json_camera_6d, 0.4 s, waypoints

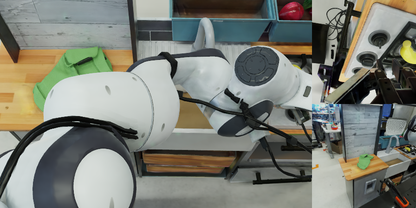R 335 -5 901, 51 17 85, -34 -86 37, 18. Camera 922, 0 -41 -91
{"arm": {"position": [0.335, -0.005, 0.901], "rotation": [-0.793, 0.475, 0.381, -0.338, -0.864, 0.374], "gripper": 0.018}}

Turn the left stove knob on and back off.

{"arm": {"position": [0.351, 0.005, 0.923], "rotation": [-0.826, 0.414, 0.383, -0.312, -0.901, 0.303], "gripper": 0.019}}
